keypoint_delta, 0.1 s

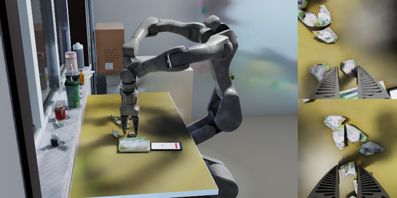R -121 792 1886, -2 100 -5, -93 0 36, 54. L -99 787 1632, 0 100 5, 98 1 -19, 54. Camera 811, 0 34 94, 100 0 0

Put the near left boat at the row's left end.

R499500498495501500503500496 L502505500506500499498501502
